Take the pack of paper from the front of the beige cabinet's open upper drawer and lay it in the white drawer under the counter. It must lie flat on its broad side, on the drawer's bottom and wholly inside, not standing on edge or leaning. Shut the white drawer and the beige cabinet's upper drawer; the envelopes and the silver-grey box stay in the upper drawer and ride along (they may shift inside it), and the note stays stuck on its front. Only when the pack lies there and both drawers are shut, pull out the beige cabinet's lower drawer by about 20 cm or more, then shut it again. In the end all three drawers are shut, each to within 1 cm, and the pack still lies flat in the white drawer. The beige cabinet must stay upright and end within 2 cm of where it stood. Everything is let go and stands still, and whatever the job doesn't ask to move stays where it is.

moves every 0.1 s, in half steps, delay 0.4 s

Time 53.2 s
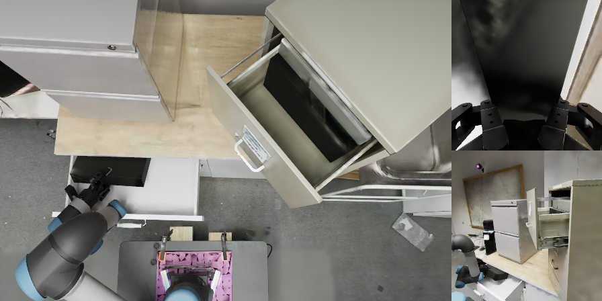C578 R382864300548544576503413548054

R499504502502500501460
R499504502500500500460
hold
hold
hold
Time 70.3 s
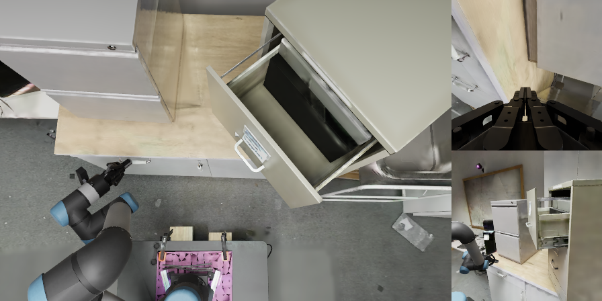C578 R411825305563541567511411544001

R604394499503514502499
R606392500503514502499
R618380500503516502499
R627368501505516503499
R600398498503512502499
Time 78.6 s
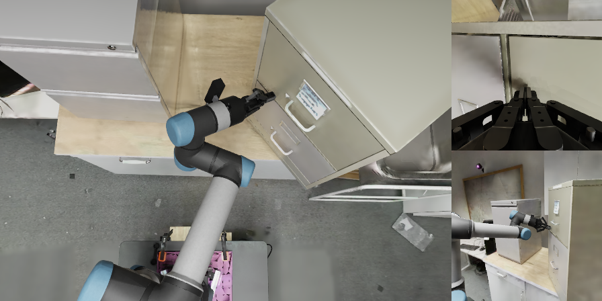C578 R533735336582537543530407523001

R424426441
R436438448
R452456461
R471476475
R484490488
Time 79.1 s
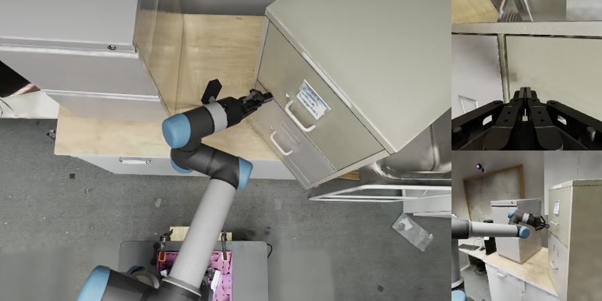C578 R529731334582537543530407523001

R493498493
R497502498
hold
hold
hold
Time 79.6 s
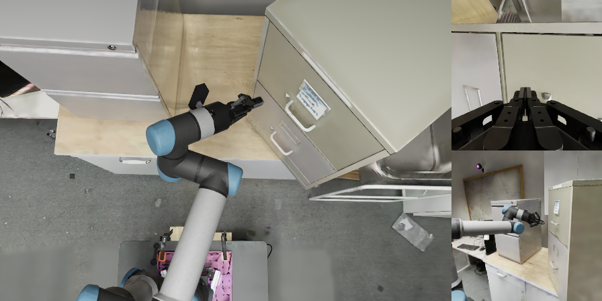C578 R523724328582537543529407523001

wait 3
R511534502497502501499
R529616499492510502499
R553724483485518505499
R548708483486516503499
R559782454482522506499
R543718456485518505499
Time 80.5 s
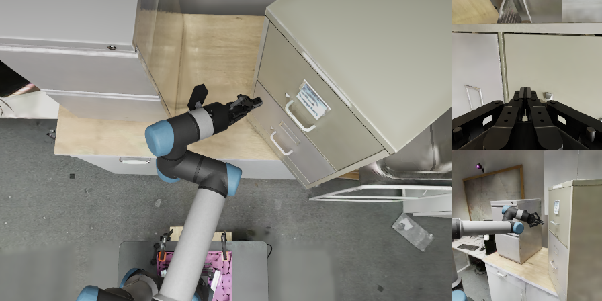C578 R522725328582537543530407523001

R544762426482522506499
R530698436486518503499
R527712415485518505499
R520680418488516504499
R515634434491512504499
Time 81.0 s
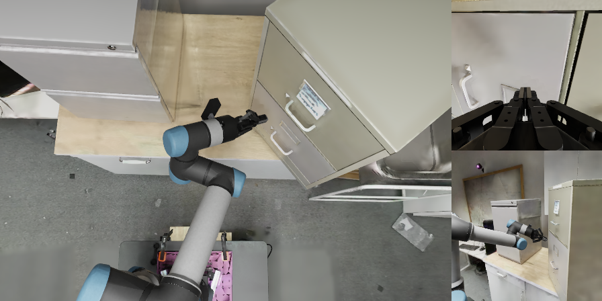C578 R530758325585542533534410527001

R510586454493508503499
R505546473497506501499
R504522486
R503510492
R502504497
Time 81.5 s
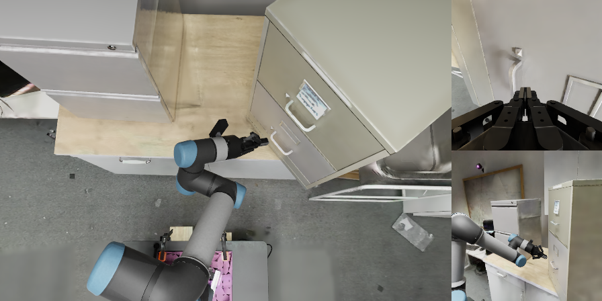C578 R533787314586546522538413530001

hold
hold
hold
hold
R510504504500498500529
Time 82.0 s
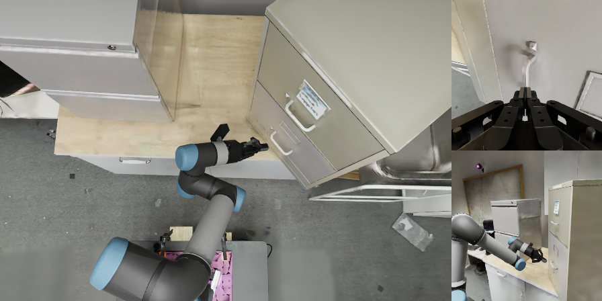C578 R534792312586546520539413530001

R517508506500498500529
R524512508500498500529
R528514508500500500529
R528514508500500500521
R527514510500500500507
R524512508
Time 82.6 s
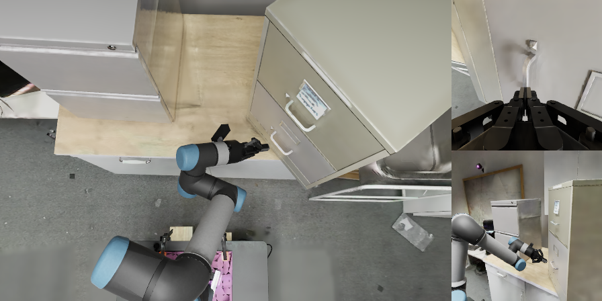C578 R535792312586546520539413530005

R523510509
R521508508
R518508509
R516506508
R516506508
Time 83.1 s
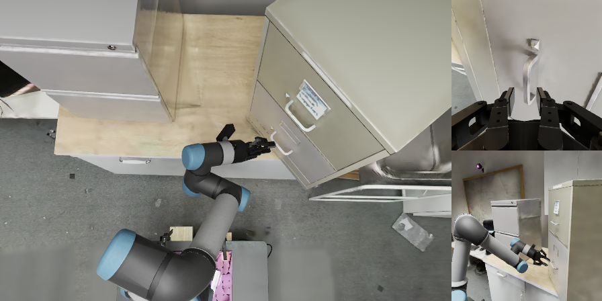C578 R539795312586546520539413530030

R515506507
R513504506
R512504507
R510502506
R510502506
